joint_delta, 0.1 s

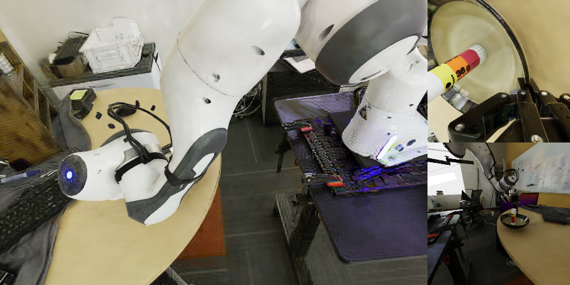R joints 35 61 -30 -89 -2 127 56, 628 -2 50, -16 -52 -84, 63 60 -49, 8. Camera 432 450 634, 1 -71 -70, -99 9 -11

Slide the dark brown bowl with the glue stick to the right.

R501499500500498500498493
